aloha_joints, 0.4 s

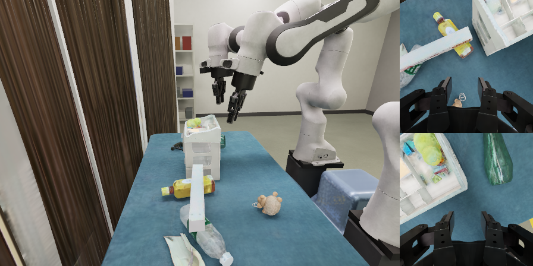R joints 12 -12 -14 -126 -2 111 -20, 472 -266 328, -7 2 -100, -43 -90 1, 38. L joints 6 -19 -31 -137 -10 133 -38, 458 33 323, 22 -6 -97, -43 -90 -4, 38. Camera 582 743 521, -1 -94 -34, -100 1 -1
[0.106, -0.326, -0.536, -2.385, -0.172, 2.325, -0.663, 0.44, 0.215, -0.204, -0.239, -2.207, -0.031, 1.941, -0.348, 0.45]

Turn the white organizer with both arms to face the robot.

[0.221, -0.108, -0.754, -2.197, 0.087, 2.368, -1.293, 0.44, 0.237, -0.032, -0.270, -2.023, 0.004, 1.897, -0.744, 0.45]
